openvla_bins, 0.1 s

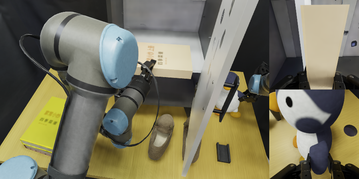R 533 38 1114, -46 38 80, 54 -60 59, 35. L 71 -90 883, 42 -66 63, 1 -69 -72, 42. Camera 926, 1 -69 -72

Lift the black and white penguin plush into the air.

128 125 122 128 128 128 0 128 128 128 128 128 128 216
